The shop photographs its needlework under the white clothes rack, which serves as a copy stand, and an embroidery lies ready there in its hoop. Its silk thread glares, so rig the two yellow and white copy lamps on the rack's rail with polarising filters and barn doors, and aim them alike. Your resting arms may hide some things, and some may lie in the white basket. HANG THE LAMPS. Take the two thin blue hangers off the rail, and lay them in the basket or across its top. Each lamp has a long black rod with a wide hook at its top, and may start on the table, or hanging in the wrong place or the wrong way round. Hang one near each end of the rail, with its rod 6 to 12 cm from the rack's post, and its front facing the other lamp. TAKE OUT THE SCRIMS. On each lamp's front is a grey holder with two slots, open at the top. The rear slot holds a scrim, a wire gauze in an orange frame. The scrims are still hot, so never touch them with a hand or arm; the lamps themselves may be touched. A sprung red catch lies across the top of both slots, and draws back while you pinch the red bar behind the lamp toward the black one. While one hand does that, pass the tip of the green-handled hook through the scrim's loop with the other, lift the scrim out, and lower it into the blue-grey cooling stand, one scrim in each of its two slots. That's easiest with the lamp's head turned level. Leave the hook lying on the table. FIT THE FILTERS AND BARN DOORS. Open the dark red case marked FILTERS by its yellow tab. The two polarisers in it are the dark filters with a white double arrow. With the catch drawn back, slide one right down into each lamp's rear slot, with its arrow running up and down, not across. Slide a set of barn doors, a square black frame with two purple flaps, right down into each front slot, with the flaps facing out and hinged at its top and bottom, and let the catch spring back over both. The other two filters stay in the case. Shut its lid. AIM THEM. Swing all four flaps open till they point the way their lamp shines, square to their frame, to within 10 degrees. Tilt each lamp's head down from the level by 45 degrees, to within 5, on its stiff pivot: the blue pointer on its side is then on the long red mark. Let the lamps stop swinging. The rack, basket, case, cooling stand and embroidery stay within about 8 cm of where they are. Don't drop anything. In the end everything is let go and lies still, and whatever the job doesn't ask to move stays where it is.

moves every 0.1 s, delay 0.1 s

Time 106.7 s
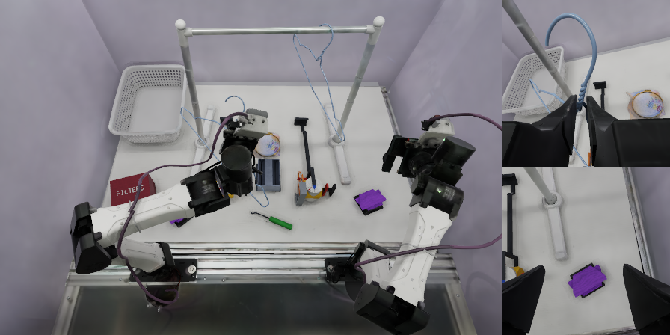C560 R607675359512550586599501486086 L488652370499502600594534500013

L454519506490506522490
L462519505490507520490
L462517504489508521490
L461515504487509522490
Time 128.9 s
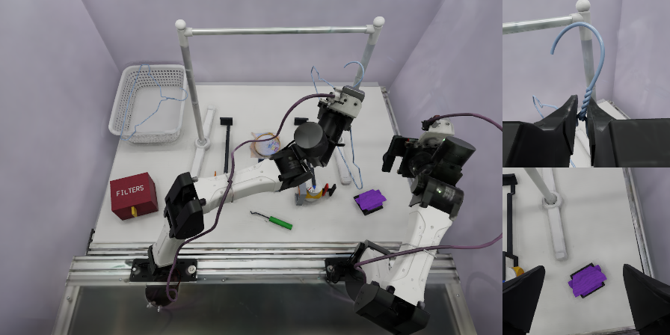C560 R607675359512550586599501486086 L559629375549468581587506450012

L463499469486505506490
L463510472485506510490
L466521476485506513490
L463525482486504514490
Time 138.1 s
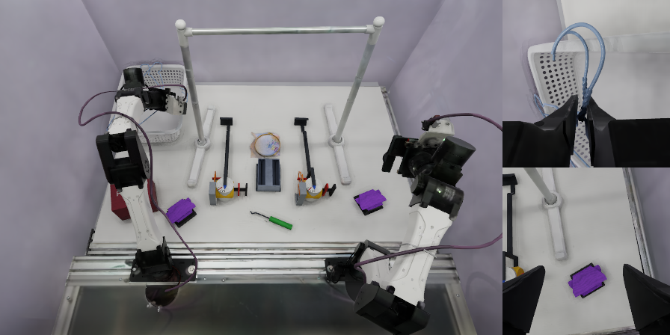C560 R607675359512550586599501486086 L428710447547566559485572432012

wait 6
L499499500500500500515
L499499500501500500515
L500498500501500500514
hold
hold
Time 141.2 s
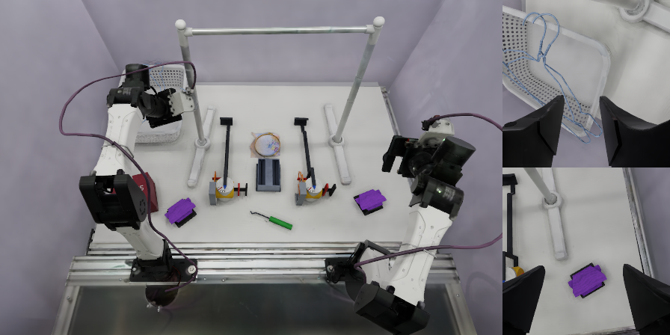C560 R607675359512550586599501486086 L438686405527582551524546414041

L510496469490479502500
L513502471488478502500
L515507474487476502500
L508506479489478503500
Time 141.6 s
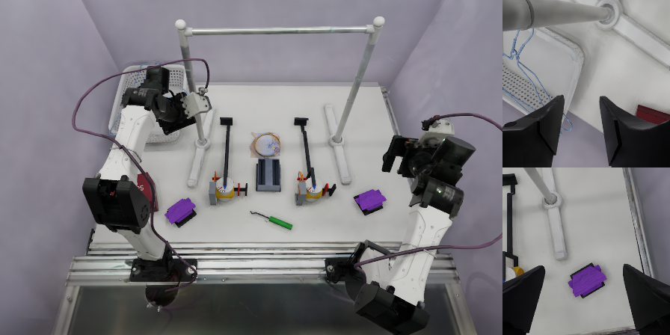C560 R607675359512550586599501486086 L445688398520587545539535415041

L513508483490477503500
L516512486489475502500
L520517489488471502500
L521520490488469501500
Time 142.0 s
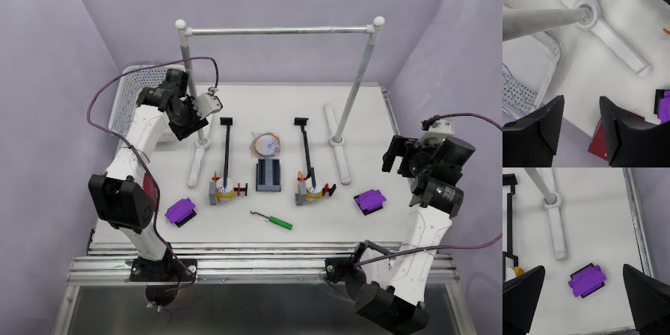C560 R607675359512550586599501486086 L454691393514591539554526420041

L521520492489468501500
L518519493491467501500
L516517495492467501500
L516517496492468501500
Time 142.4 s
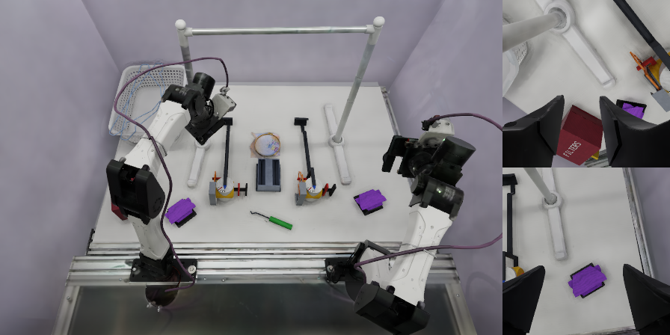C560 R607675359512550586599501486086 L464699391508594532573516434041

L514517497492468500500
L515517497493468500500
L516518495492469500500
L517517493491469499500
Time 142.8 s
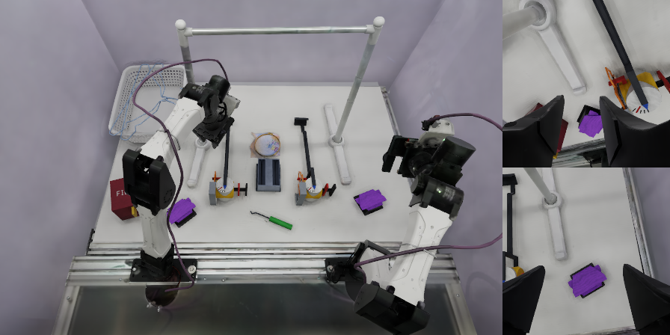C560 R607675359512550586599501486086 L472705391505596526589508455041

L517516493491470500500
L516515492491470500500
L513518492492473501500
L510519492493476501500
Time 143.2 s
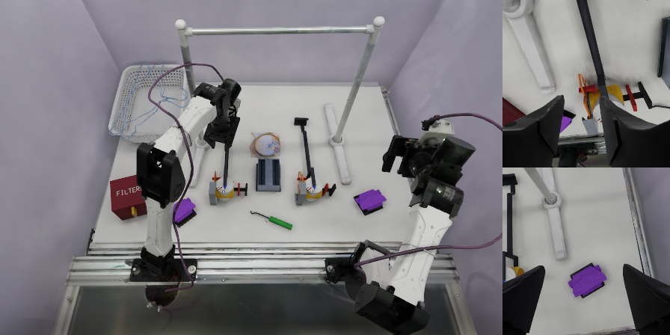C560 R607675359512550586599501486086 L479710390503598520598502479041

L506519494494480502500
L503516495495485503500
L499516497496490504500
L496516498496494504500
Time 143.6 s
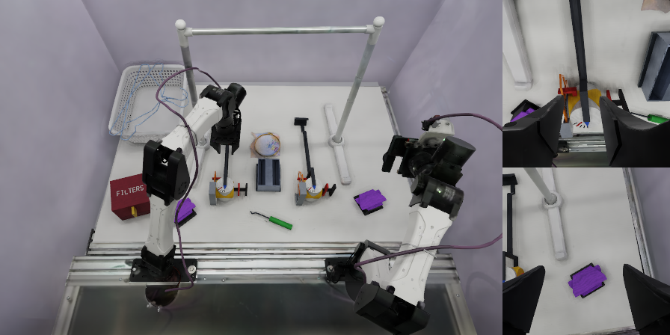C560 R607675359512550586599501486086 L482714389502599517600499495041

L494516499497497504500
L493518499497498505500
L493518500498499505500
L494518500498499505500
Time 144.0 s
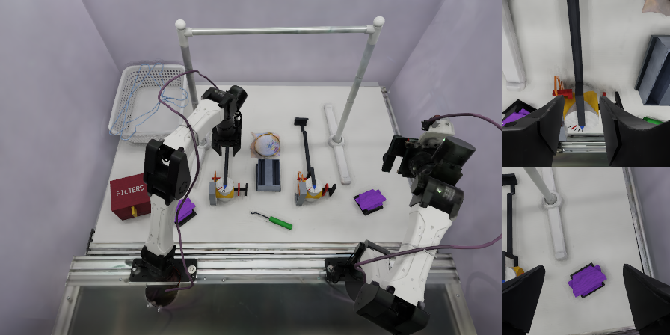C560 R607675359512550586599501486086 L482717389502599515600499497041

L493516501498499505500
L493513501499500505500
L493510500499500505500
L493509499498500505500
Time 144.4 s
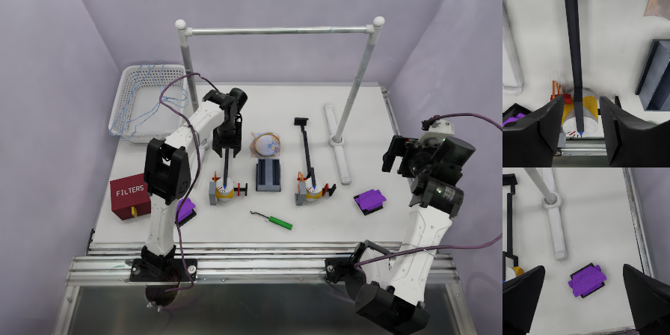C560 R607675359512550586599501486086 L483719389502599515600499498041

L493507499498500505500
L493506499498500505500
L494505499498500504500
L494503499499500504500
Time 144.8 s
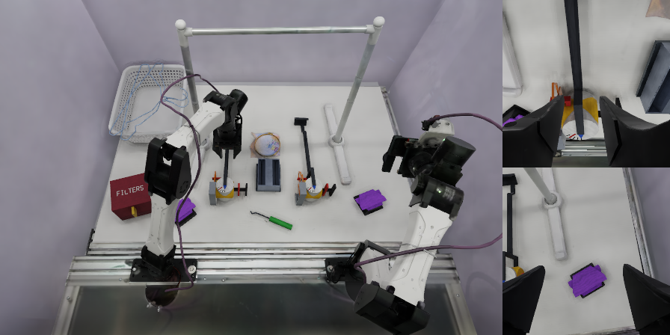C560 R607675359512550586599501486086 L482721389501599514600499498041

L494500499500500503500
L495498499
L496498499
L498498499
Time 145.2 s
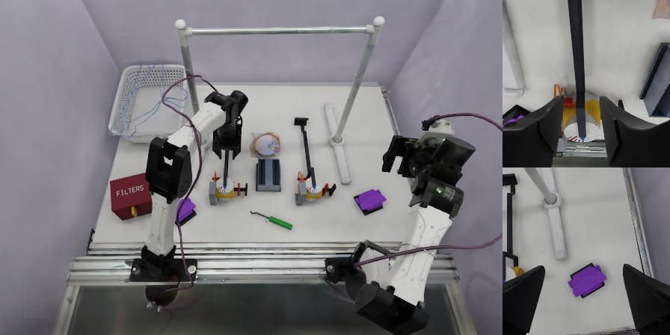C560 R607675359512550586599501486086 L481722389499599514600502498041

L499498499
L500498499
L500498500
L500498500
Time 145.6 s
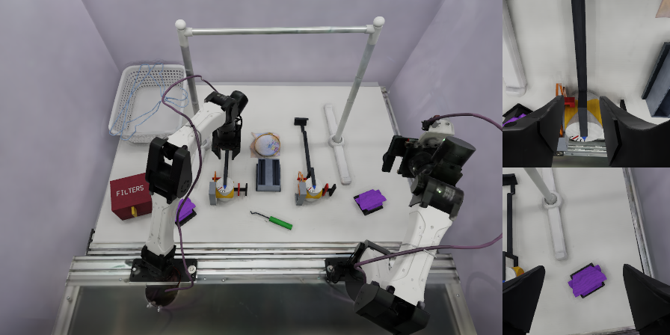C560 R607675359512550586599501486086 L481722389498599514600502498041

L500498500
hold
L501498500
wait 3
L498506502501501501500
L495515504502502502500
L495524505502502503500
L496528507503502502500
L498524511505501500500
L500522513505501499500
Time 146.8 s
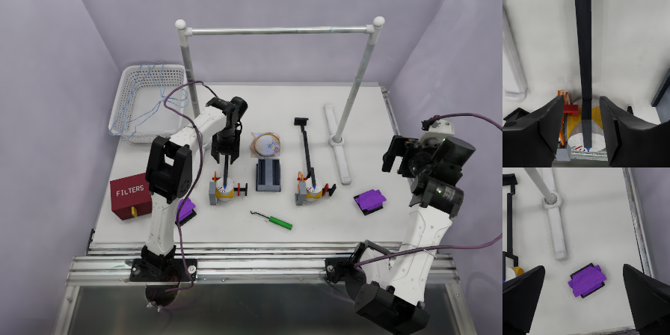C560 R607675359512550586599501486086 L479729387495599512600505497041

L500515512505501499500
L501512512504500499500
L501513510503500499500
L500514509
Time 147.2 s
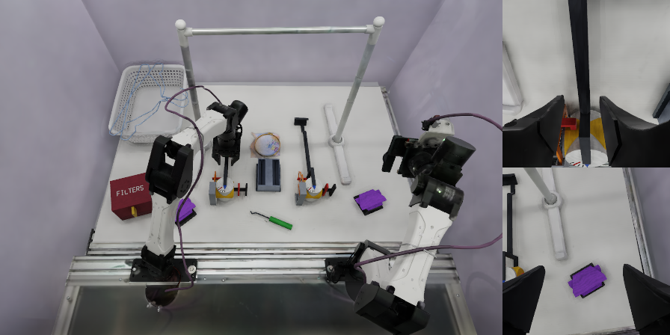C560 R607675359512550586599501486086 L480731389497599515600504496041

L500517507501499499500
L499518506
L500520506500498499500
L499518505
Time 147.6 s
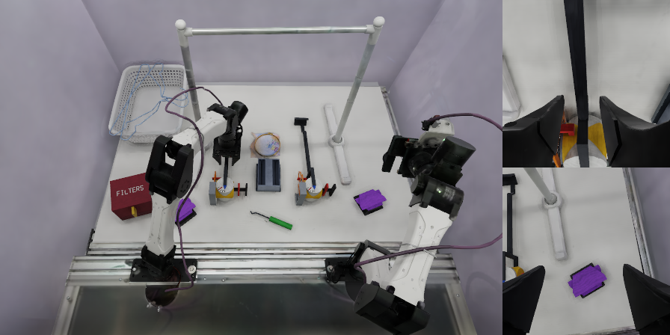C560 R607675359512550586599501486086 L480733390497599516600503496041

L499516505
L499515504
L498514504
L498514503
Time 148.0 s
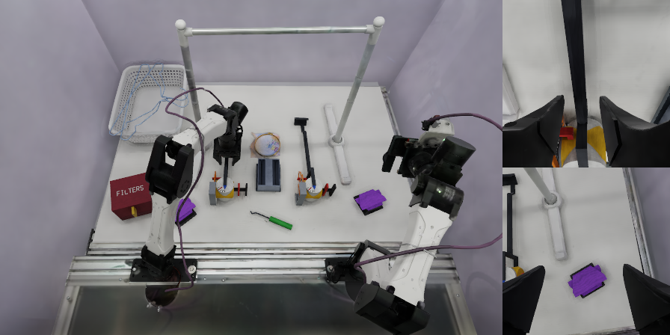C560 R607675359512550586599501486086 L481734390498598517600503496041

L498513502
L499509501
L501503501
L502498501
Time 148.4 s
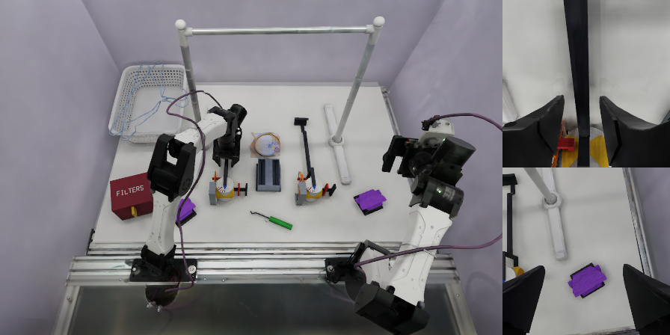C560 R607675359512550586599501486086 L480738391497599515600504497041

L502498500
L502498500
L501498500
L501498500
L501498500
L501498500
L501498500
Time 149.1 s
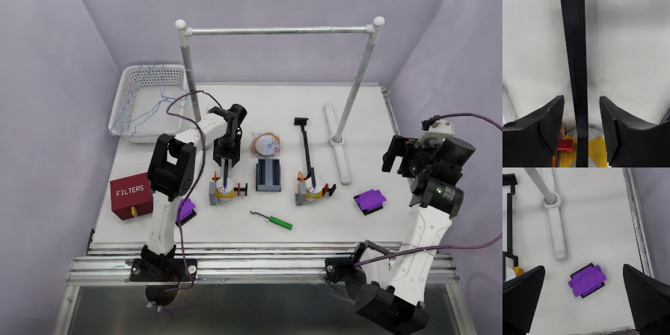C560 R607675359512550586599501486086 L480738391497599515600503498041

L500498500
L500498500500500500460
L500498500500500500460
L500498500500500500471
L500498500500500500488
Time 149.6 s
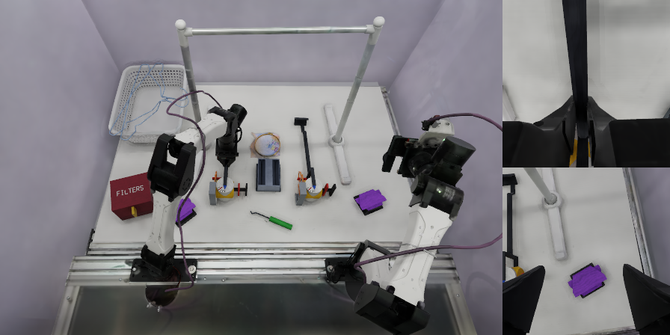C560 R607675359512550586599501486086 L480738391497599515600503498013

L500498500500501500488
L500498500500501500488
hold
hold
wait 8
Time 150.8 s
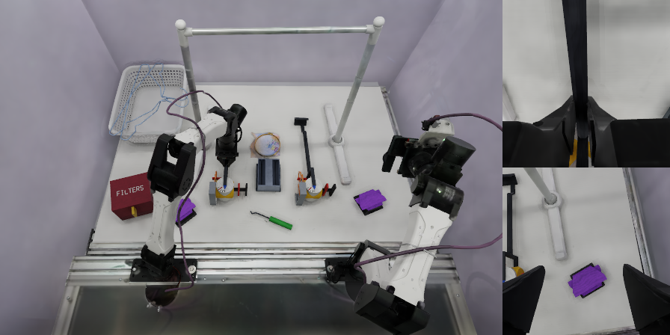C560 R607675359512550586599501486086 L480738391497599515600503498013

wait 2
R491495498503495501460 L501484501501500499490
R483489496506491503460 L501469501502500499490
R482488496506490503465 L501469501
R475487496507486505492 L500461499
